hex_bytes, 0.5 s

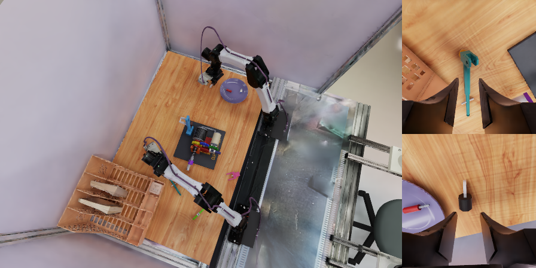R 80 1289 762, -17 96 -21, -79 -1 62, 41. L -207 1277 218, -21 93 31, 83 0 56, 30. Camera 1349, 0 95 30, 100 0 0

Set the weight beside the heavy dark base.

7FF7FC8028008008008328077FB7FB7FE80D805A76
